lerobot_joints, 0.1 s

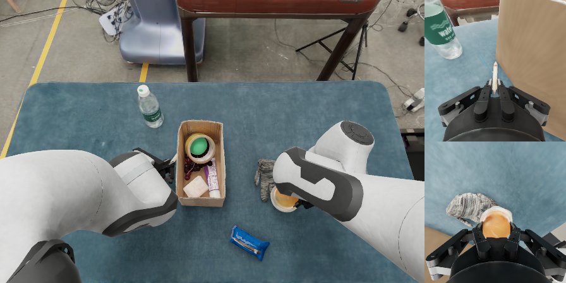R joints -10 8 6 -145 14 142 -8, 411 -253 70, -17 18 -97, -79 -61 3, 60. L joints -14 24 2 -135 -141 156 108, 519 124 24, 56 -38 -74, -50 -86 7, 11. Camera 240 -23 855, 40 0 -92, 0 -100 0
{"right_j1.pos": -10.2, "right_j2.pos": 8.2, "right_j3.pos": 6.4, "right_j4.pos": -145.4, "right_j5.pos": 14.0, "right_j6.pos": 142.3, "right_j7.pos": -8.1, "right_grip.pos": 70, "left_j1.pos": -14.0, "left_j2.pos": 24.2, "left_j3.pos": 1.9, "left_j4.pos": -134.7, "left_j5.pos": -140.7, "left_j6.pos": 155.9, "left_j7.pos": 108.3, "left_grip.pos": 13}

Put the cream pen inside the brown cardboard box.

{"right_j1.pos": -11.3, "right_j2.pos": 1.1, "right_j3.pos": 6.3, "right_j4.pos": -154.0, "right_j5.pos": 17.7, "right_j6.pos": 144.3, "right_j7.pos": -12.9, "right_grip.pos": 23, "left_j1.pos": -13.9, "left_j2.pos": 24.0, "left_j3.pos": 1.9, "left_j4.pos": -134.8, "left_j5.pos": -140.6, "left_j6.pos": 155.9, "left_j7.pos": 108.2, "left_grip.pos": 0}
